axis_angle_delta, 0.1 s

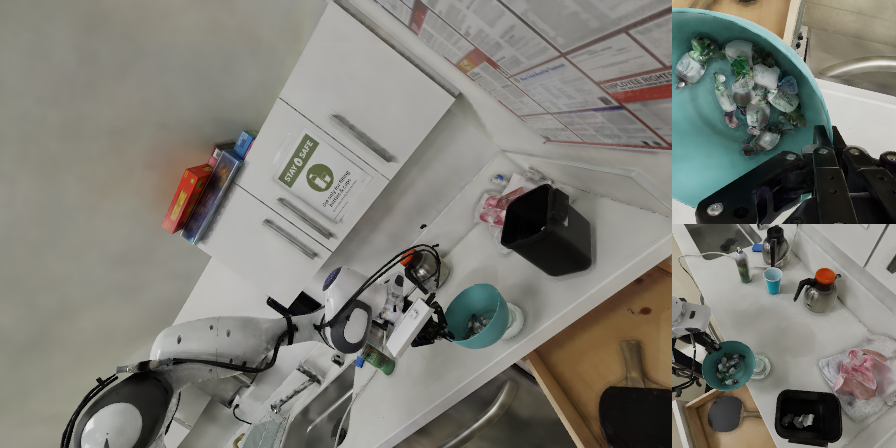R 499 -127 154, 18 0 -98, -62 78 -11, 4. Camera 108 -664 597, 66 75 -7, 40 -43 -81

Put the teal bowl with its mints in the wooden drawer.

position: -0.8 -3.4 -0.3; rotation: 0.03 -0.96 0.26 2.5; gripper: 0.1
